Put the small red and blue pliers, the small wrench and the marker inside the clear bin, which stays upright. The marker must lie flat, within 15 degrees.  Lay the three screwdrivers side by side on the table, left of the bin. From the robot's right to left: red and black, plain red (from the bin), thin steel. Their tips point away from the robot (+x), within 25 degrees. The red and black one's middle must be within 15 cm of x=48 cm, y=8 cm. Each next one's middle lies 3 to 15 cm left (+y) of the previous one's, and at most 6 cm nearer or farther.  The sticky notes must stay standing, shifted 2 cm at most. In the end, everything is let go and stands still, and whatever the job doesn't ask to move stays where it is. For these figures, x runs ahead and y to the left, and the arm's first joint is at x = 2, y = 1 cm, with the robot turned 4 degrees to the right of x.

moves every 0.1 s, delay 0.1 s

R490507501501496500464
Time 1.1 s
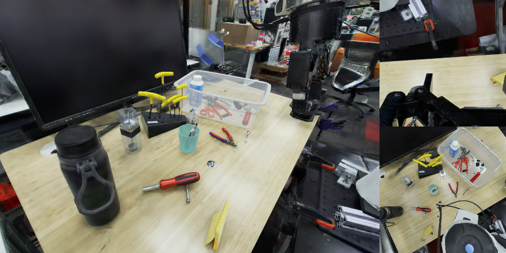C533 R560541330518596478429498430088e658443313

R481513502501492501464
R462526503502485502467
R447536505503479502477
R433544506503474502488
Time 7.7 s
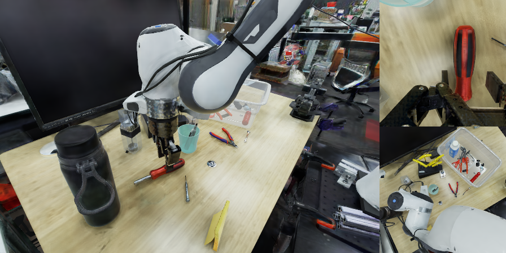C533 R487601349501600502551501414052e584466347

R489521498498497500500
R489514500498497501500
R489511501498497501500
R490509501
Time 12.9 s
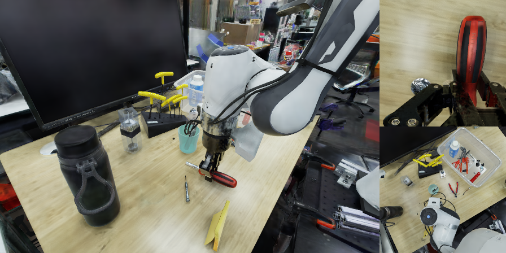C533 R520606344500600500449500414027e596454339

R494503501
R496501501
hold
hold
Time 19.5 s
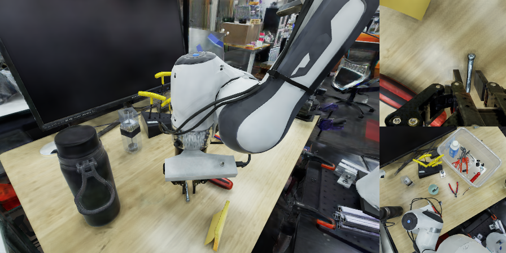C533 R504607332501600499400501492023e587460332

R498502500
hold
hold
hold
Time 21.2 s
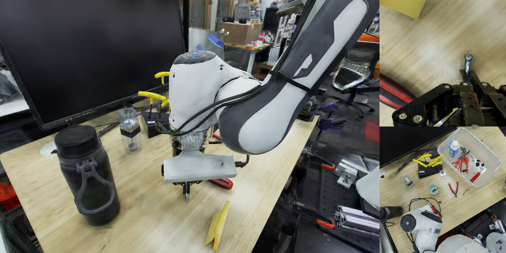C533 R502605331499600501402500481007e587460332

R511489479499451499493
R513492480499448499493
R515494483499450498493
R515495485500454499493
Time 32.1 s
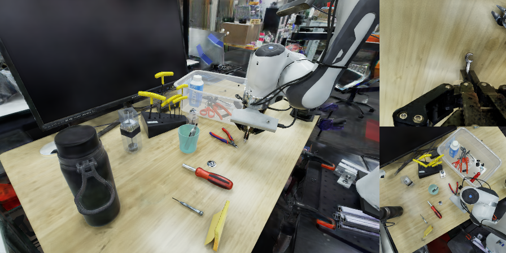C533 R561605397510597522409500542006e611448347

R487415482
R477412479
R467414476
R449434478
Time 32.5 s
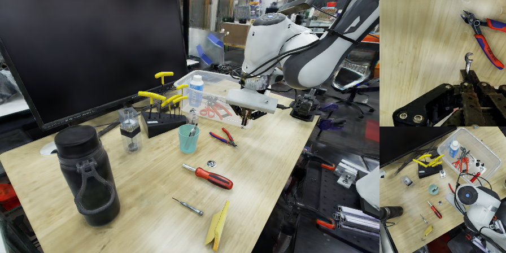C533 R553584394509597523410498543006e621443339

R435454481498498498495
R428474493497498498495
R426487506495498497495
R460485526494497497495
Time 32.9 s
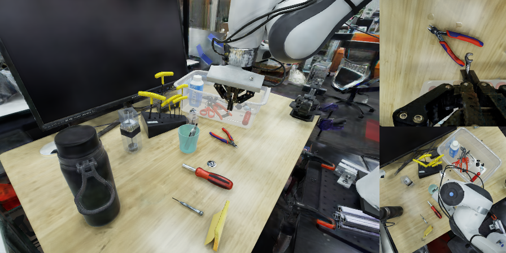C533 R532572393507597524409496542006e621443337

R495477540492497498495
R530468546492496498495
R551459546492496499495
R560455542492495500495
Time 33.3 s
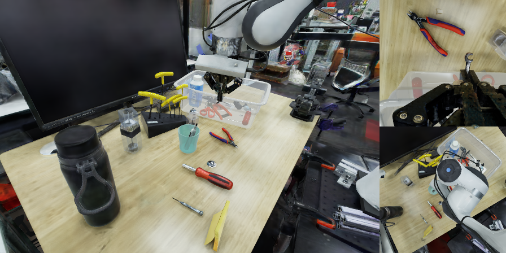C533 R536568408507598520409499541006e619444340

R563454537491495501495
R559461538490494502495
R554467541490494503495
R535483548489493503495
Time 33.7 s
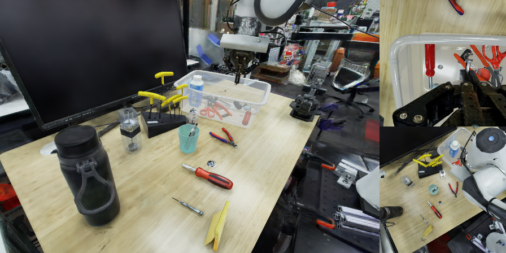C533 R554558426506599515408499539006e626442341

R518496555489493503495
R500513553489493503495
R489527550490493502495
R485536532492494500495
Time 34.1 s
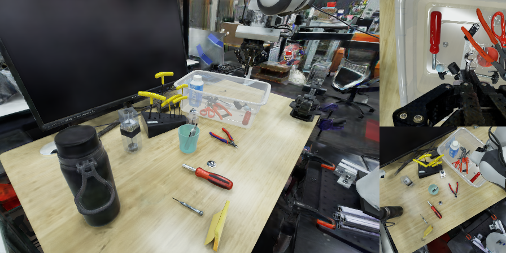C533 R562559443502600508407498536006e623444347

R484538516494495500495
R484524505496496501495
R486508500497497502495
R487495497497497503495
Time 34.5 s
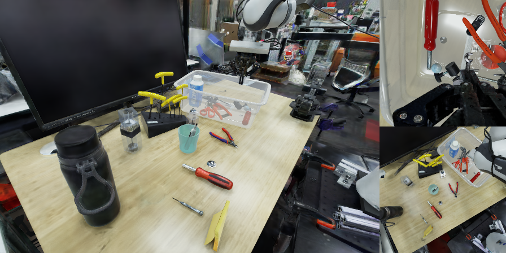C533 R561572448505600505406503534006e615449355

R487488496498497504495
R488488495498497504495
R489489494497497503495
R491491493497498503495
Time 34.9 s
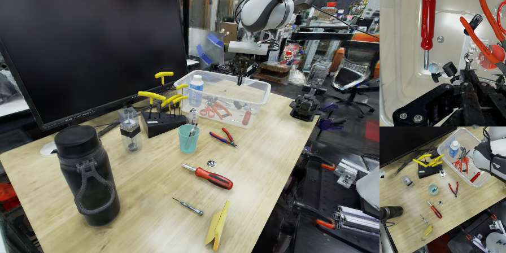C533 R559571449502600505406501533006e614450356

R495493493498498501495
R499495493
R501497494
R501498496
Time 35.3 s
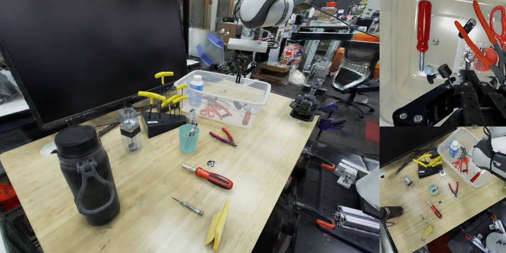C533 R558569448501600504405500532006e614449355

R501500498
hold
hold
hold
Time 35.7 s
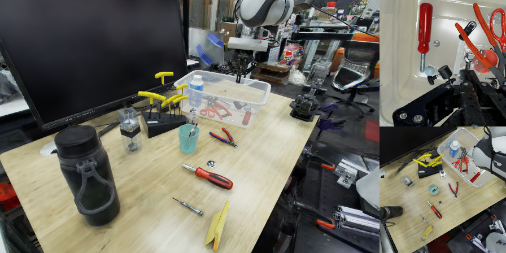C533 R558569447501600503405500532006e615449355

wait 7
R506508497501504500495
R512516492503507499495
R516534488504511499495
R519547486506512499495
R515557489505510499495
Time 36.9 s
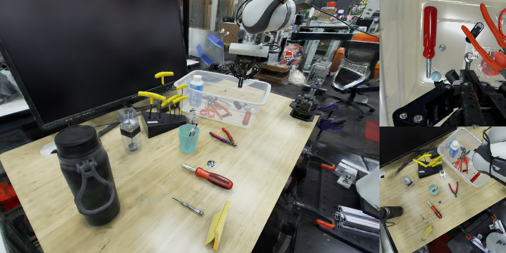C533 R562576444503600504408501539006e614450356

R511563493505508499495
R505560500504505499495
R500556503503503500495
R496546505502502500495
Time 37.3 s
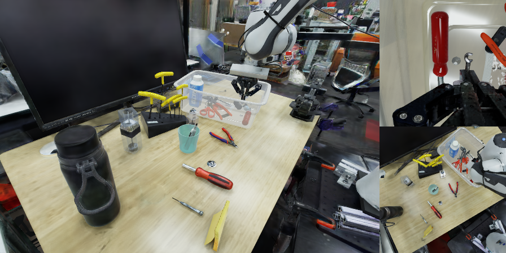C533 R566593440505600506410502543006e609453358

R494538505
R493527506
R492520507501502502495
R492514508501502502495
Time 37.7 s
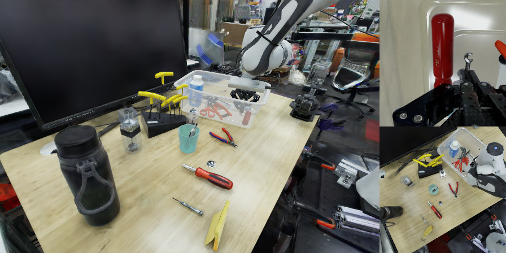C533 R567603440506600506410503544006e604457362

R492510508501502503495
R492508508501501503495
R493506508
R493505508
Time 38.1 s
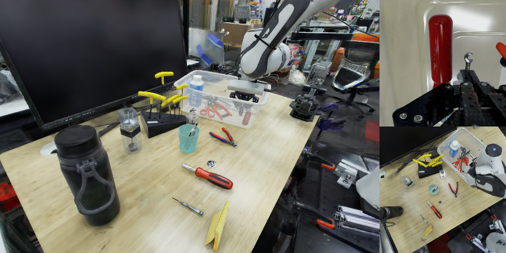C533 R566604440506600507410502544006e603458363

R494505508
R494505508
R495505506
R497504505
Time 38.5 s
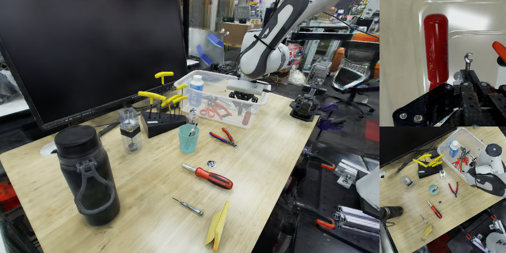C533 R565605441504600507411500545006e603459364

R498502502
hold
hold
hold
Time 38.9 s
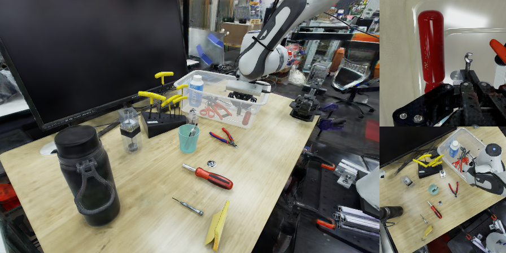C533 R565605442504600507411500545006e603459365

hold
hold
R501499499500500500514
R501499499500500500512
R501499499500500500510
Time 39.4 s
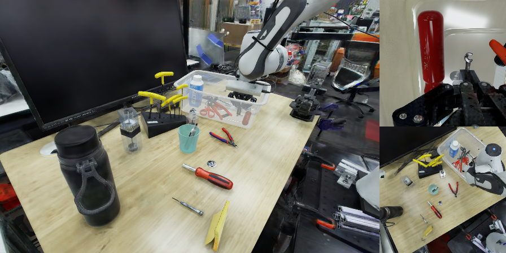C533 R564605442504600507411500545016e603459365

hold
R501489499500500499500
R501480499499501498500
R507471494491501491500
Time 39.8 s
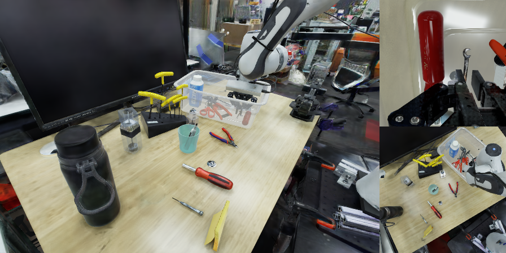C533 R564605442503600508411500545016e603459365

R513464488482502483500
R516465487477501476500
R517470489475501473500
R514490494481501477500
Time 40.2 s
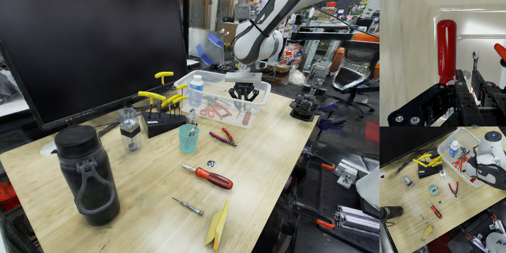C533 R568595436519597485412523542016e603459365

R511510500487500481500
R510518504494500486500
R510516506497500489500
R508507506499500492500
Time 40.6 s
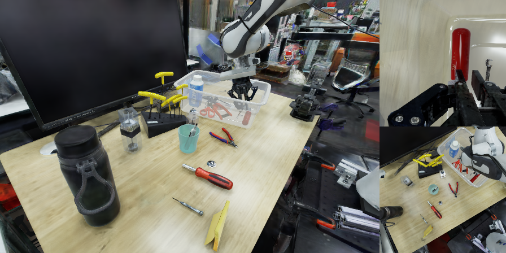C533 R569598435529592474415537538016e599464368

R507498505500500493500
R507494505501500494500
R507493504501500494500
R506495503501501495500
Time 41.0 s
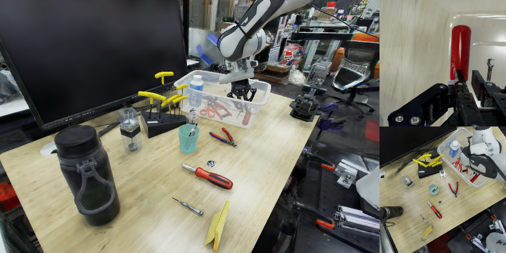C533 R569598436532591474416540537016e598466369

R504498501501501497500
hold
R501502499
R500502499
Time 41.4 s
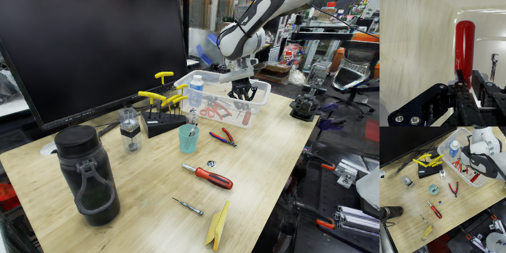C533 R570597437534591475418542538016e597466369

hold
hold
hold
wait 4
R500503499500500500517
